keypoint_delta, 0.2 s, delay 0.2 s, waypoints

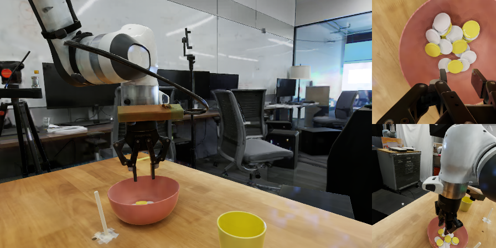R -108 206 553, 1 100 -1, -95 0 -31, 40. Camera 296, 0 14 99, 100 2 0

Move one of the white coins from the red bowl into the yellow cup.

R497501498503499504494499501
